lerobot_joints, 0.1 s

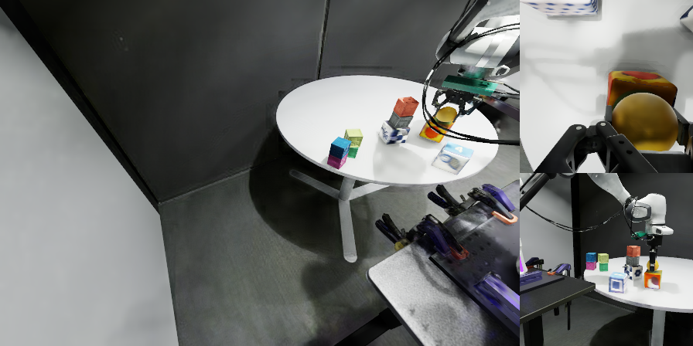R joints -9 51 -35 -100 40 137 8, 498 -426 101, 0 1 -100, 95 32 1, 62. Camera 132 545 598, 65 -26 -71, -43 -90 -7
{"j1.pos": -9.2, "j2.pos": 50.8, "j3.pos": -34.6, "j4.pos": -99.5, "j5.pos": 39.7, "j6.pos": 137.0, "j7.pos": 8.1, "grip.pos": 71}

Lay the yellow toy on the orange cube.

{"j1.pos": -9.5, "j2.pos": 52.0, "j3.pos": -34.4, "j4.pos": -98.4, "j5.pos": 39.7, "j6.pos": 137.3, "j7.pos": 8.4, "grip.pos": 25}
